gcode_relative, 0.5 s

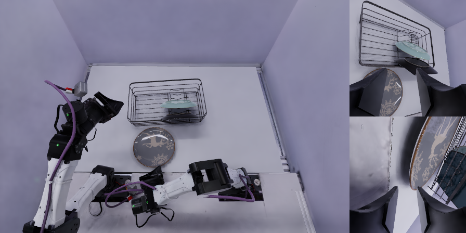R 49 72 38, 79 19 -59, 56 17 81, 28. L 232 225 329, 90 -28 -34, 0 -77 64, 45. Camera -177 -7 962, 49 0 -87, 0 -100 0

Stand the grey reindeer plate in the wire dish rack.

T1 G91 G1 X15.8 Y4.1 Z-7.8 A0.0 B-0.4 C-0.4 S28.9
T2 G91 G1 X0.0 Y0.0 Z0.0 A0.0 B0.0 C0.0 S44.3
